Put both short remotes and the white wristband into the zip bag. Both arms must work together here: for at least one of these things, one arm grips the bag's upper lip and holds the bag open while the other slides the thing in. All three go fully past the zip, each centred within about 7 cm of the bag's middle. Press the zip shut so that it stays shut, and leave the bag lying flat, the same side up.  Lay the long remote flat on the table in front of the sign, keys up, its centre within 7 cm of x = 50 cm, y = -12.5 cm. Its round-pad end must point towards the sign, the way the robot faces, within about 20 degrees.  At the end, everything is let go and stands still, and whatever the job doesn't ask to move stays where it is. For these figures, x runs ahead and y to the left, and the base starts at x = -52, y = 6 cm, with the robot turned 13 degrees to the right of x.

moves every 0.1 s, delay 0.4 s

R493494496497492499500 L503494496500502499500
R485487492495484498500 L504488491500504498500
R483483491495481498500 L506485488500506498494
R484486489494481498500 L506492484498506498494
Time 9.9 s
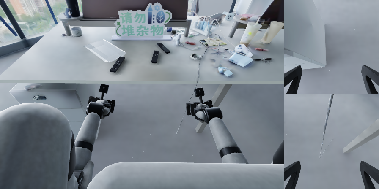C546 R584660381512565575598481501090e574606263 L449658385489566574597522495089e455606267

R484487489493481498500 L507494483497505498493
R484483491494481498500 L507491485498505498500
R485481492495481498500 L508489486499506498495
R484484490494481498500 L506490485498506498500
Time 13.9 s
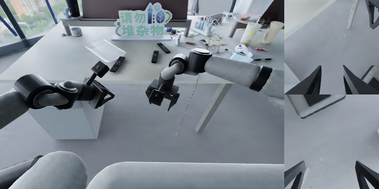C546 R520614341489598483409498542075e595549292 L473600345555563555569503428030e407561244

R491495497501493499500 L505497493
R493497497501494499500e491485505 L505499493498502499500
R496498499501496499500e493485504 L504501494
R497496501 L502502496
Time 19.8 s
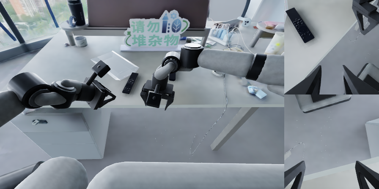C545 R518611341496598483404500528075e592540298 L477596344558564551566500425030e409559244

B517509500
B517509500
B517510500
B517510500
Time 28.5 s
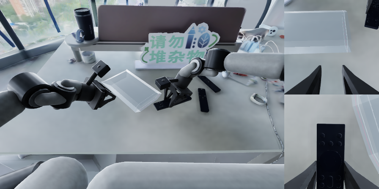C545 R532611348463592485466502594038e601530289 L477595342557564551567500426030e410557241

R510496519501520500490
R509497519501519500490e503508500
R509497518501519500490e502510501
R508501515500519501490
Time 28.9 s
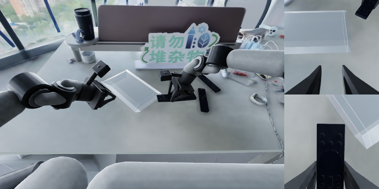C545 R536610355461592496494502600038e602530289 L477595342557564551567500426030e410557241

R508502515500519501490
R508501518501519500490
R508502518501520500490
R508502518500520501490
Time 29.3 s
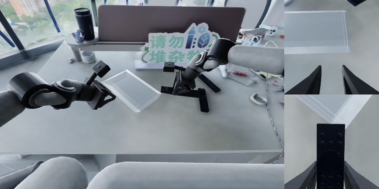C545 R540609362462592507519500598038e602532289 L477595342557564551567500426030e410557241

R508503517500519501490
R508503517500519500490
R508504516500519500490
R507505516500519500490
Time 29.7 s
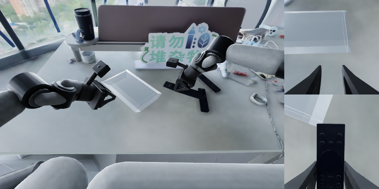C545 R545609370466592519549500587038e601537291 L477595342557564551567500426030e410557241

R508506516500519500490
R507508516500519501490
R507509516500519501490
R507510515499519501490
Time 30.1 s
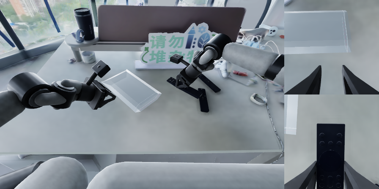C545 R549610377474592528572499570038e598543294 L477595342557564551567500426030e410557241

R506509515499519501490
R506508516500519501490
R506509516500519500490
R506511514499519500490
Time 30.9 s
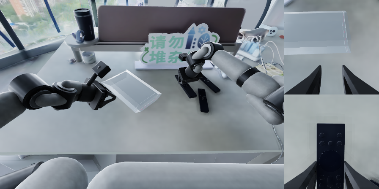C545 R560618391493592538598499520038e584561299 L478596341558564551566499425030e410557241

R504511501 L500504500
R503507501500500500526
R504504501500500500526e496505499
R504503500500500499523e496505499
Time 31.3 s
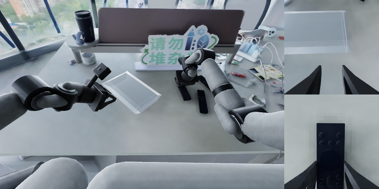C545 R557623394495592538599500512038e572572300 L477594343557564551567500425030e409555243

R498502499500500501505
R497500500
hold
hold
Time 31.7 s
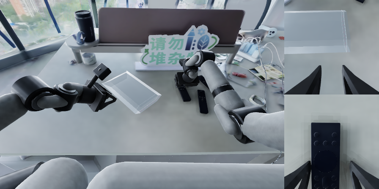C545 R559625394497592538599499512060e572573300 L477595343558564551567499425030e409555244

R501487500
R501474500
R511473497502501500500
R520479494504501500500
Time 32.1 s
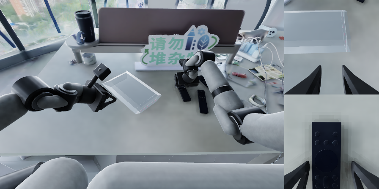C545 R558625394496592538599500512062e572573300 L477595343558564551567499425030e409555244

R531488489504501500500
R540499484502502499500e519519481
R539500483503502500500e518518480
R534497485504501501500
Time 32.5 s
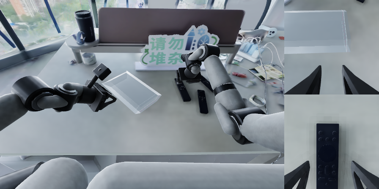C545 R560612394494590543599501513062e573575298 L477595343558564551567499425030e409555243

R534498485504501501500
R537499485504501500500
R535501485504501500500
R536502486504501500500
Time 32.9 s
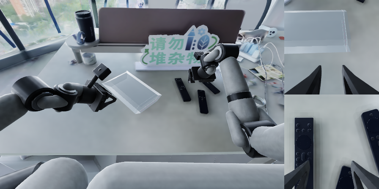C545 R574610388495588547599500511062e581580291 L477595343558564551567499425030e409555244

R535503486504501500500
R535503486504501500500 L507501501
R534503485505501500500 L514501503
R534503485505501500500 L518501502
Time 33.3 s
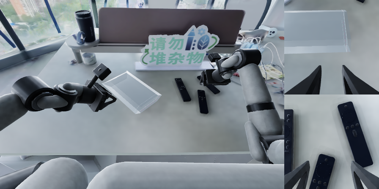C545 R588609382495585553600500509062e591582282 L477595343558564551567499425030e409554244

R534504485504500500500e525496473 L518499503500500501500
R534504485504500500500e524493473 L519500503
R536502485504501499500 L519501503
R534502485504501500500 L518502503
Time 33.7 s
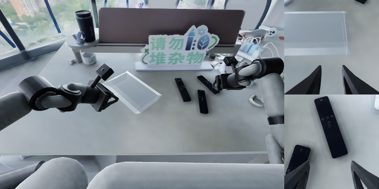C545 R600609378496581559600499508062e598583274 L479595344557564552568500426030e409552247

R532503485504500501500 L518501503
R532503486504500500500 L517501503500500500500
R532504486504500500511 L516501504
R533504485504500501511 L517502504
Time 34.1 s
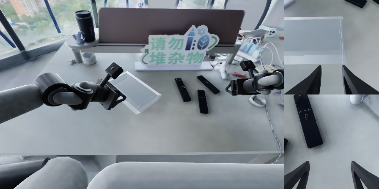C545 R614609372497577564600499506062e606581263 L487595346556564552568500427030e408543256

R534505484504501501506 L517502503
R529505486503501500509 L514501503500500501500
R524505489502500500509 L511502502
R521503491502500500505 L509502501
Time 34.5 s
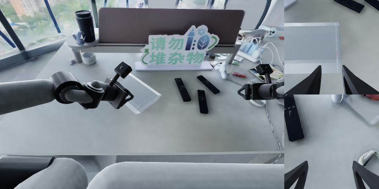C545 R628608366496571570600499506072e610580253 L494595348556563553568500427030e411535265

R513501495 L506501500
R510502495501500500509 L503501500
R511500496502500500509
R513501495502500500505
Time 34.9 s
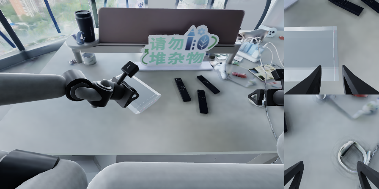C545 R637609362496568573600500505080e611580248 L498595349556564553568502427030e413530271

R510502496
R510501496
R510500496501501499500
R510499497
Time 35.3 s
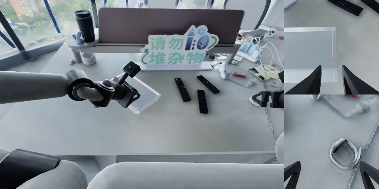C545 R641609361496566575600500505089e611580246 L499595349555564553568502427030e414529272

R509501497
R506501498
R504500499
R503500499
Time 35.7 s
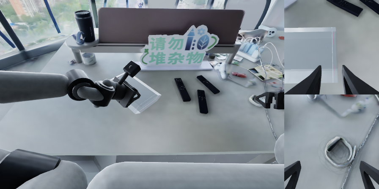C545 R645609359497565576600500504089e612580245 L499595349556564553568501427030e414529272

R503500499
R502500499
hold
hold
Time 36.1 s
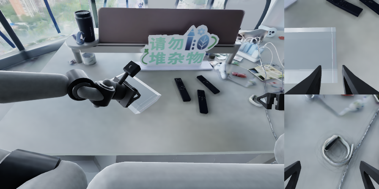C545 R646609359497565576600500504089e612580245 L499595349556564553568501427030e414529272

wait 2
L497501501500499500500e499502498
L489501504500497501500e497502495
L477502507501495502500e494503490
L465502510501494504500e492504485
L460499513502493505500e491506482
L459497513502492505500e491509480
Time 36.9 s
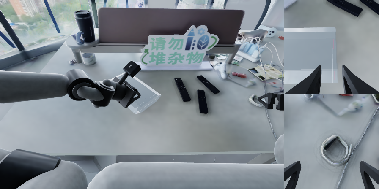C545 R646609359497565576600500504089e612580245 L499595349556564553569501427030e413530271

L458500509501492504500e491514479
L461501507501492502500e491518478
L469501506501493501500e493522480
L479500505501495500500e496526484
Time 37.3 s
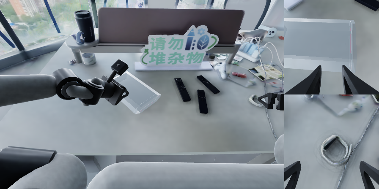C545 R646609359497565576600500504089e612580245 L483597353545567559576505435030e410533265

L489504501500497498500e498530487
L500512497498498497500e501534492
L514526488493501496500e503537499
R499504501e499500499 L526529488493504496500e505540506
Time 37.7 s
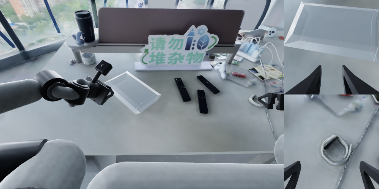C545 R646609359497565576600500504089e612580245 L471598355538568563582508443030e408539259

R497506501e497494499 L535524490495506496500e507540511
R504501500e492492500 L540517493497508498500e510539514
Re488488500 L542508495499509499500e514540515
R496497501e488480499 L542502495500509499500e517543513
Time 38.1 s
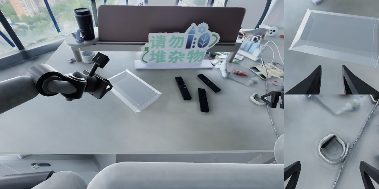C545 R646609357495565576600502505089e613583243 L474596354541565564583504444030e410549255

R498493501e488475499 L538498495501508499500e520548509
R500493500e487473499 L533496495501507500500e521554504
R500494500e487474499 L526495496501506500500e520560499
R500496500e487475499 L516496497501504500500e519564493
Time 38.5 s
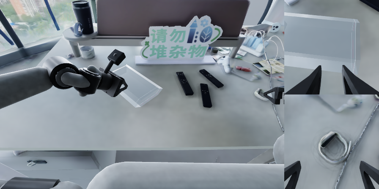C546 R644602353497565576600500504089e613576239 L488589348550565557576499435030e410542257

R499497500e486476499 L506498498e516567487
Re486476498 Le515568485
Re486476498 Le515569484
Re486477498 Le515569484
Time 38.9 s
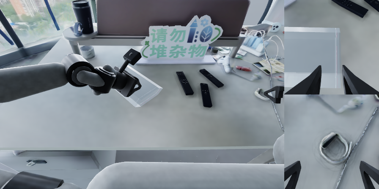C546 R644601353496565575600500505089e613576239 L498587346555564554570500429030e412539263

Re486477499 Le515569484
R503506513501504500500 L502514502
R505514526501509500500 L505528504500500502500
R504514527501509500500 L505531502499501503500
R505509521501507500500 L509520506
R505509518501506500500 L511517511e513485525
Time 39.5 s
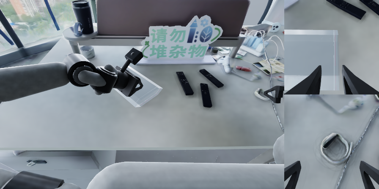C546 R644601354497565576600500504089e613576240 L499587347555563555570500429030e413539265

R503515511501503499500 L510513510e514482524
R500522504 L509506508
R501519500 L506502508
R499517498 L502508505e509487513
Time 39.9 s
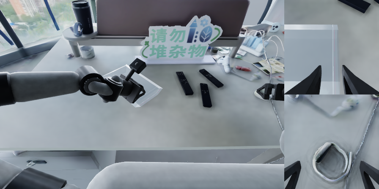C546 R646607364506565576600500492089e611577248 L502600349555564554570499429030e416537271

R499507500500500501494 L502506501500500500494e507486510
R500503500500500500494 L500502500500500501494
R500502500500500500489 L501496501501501501489
R499502500500500500489 L500497501501500500489
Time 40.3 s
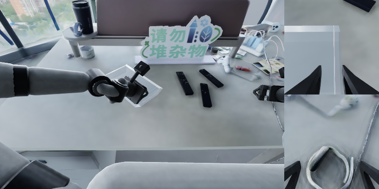C546 R646613365507564576600499491089e610578250 L505603352555563554570500429030e419534278

R499501500500500500489 L500497501500500500489
R499501500500500500489 L500498500500500500492
R500501500500500500489 L500498500500500500494
R500501500500500500489 L500498500500500500495
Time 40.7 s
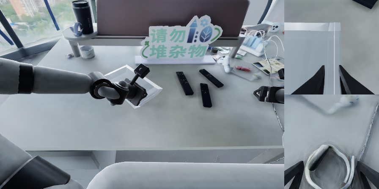C546 R646613365507564576600500491074e610579250 L504604352554564554570500429015e421532279

R499501500500500500494
R500501500500500500494
R500501500499500500494
R500501500499500500504
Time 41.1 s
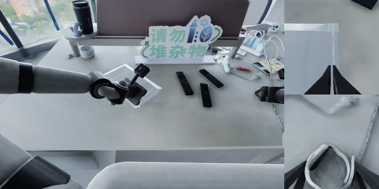C546 R646613365507564577600499491069e610579250 L504604352554564554570501429002e421532279

R500488499 L500497500
R500477499 L500496500
R500478499 L500496500e505483505
R499477500 L500496500e507479507
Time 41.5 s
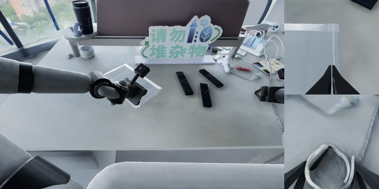C546 R646613365507564577600499491069e610579251 L505604352554564554570501429001e421531280

R496480498 L500496501
R495480499 L501496501
R497484498
R497487498 Le506487504
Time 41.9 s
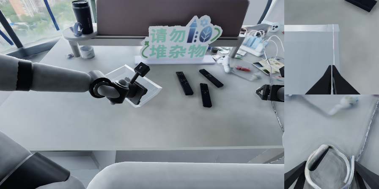C546 R646610364507566575600500491069e610578250 L505603352555564554570500429001e421529280

R498489499 Le507485505
R499491500 L503499501500498501500
R501493500 L505498503500495500500
R501494500 L505499505501494500500
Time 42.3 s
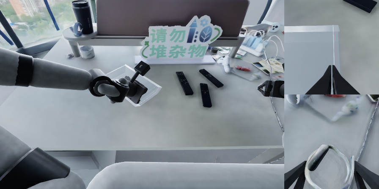C546 R644604364507565575600500491069e610577250 L505602352554564555571501429001e423525281

R500494500 L504502504500494500500
R500494500 L501502503499496500500e510491508
R500495500 Le507490505
R501497500 L498500501
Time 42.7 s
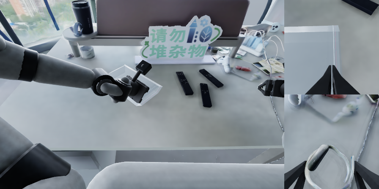C546 R643603364507565575600500491069e610577250 L506601353552564556573501431001e425522283

R500498500 L498500501
L497500501
L498501501
hold
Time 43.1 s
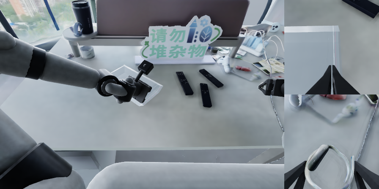C546 R643602364507565576600499491069e611577250 L507601354550564558575501434001e427521285

hold
hold
hold
hold
